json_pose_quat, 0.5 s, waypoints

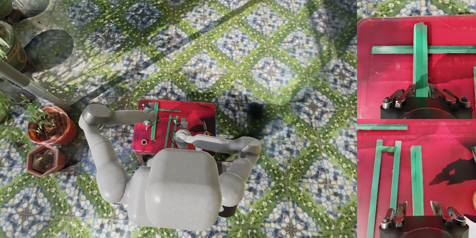R 357 -35 74, 26 1 -96, 1 -100 -1, 47. L 492 184 14, 29 0 -96, 0 -100 0, 22. Camera 50 -19 1378, 31 2 -95, 8 -100 1
{"right": {"position": [0.357, -0.035, 0.074], "rotation": [0.003, -0.991, -0.004, -0.133], "gripper": 0.047}, "left": {"position": [0.492, 0.184, 0.014], "rotation": [0.001, 0.990, 0.001, 0.144], "gripper": 0.022}}

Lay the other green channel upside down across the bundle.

{"right": {"position": [0.364, -0.036, 0.029], "rotation": [0.010, -0.991, -0.004, -0.133], "gripper": 0.048}, "left": {"position": [0.490, 0.184, 0.040], "rotation": [0.003, 0.990, 0.000, 0.144], "gripper": 0.052}}
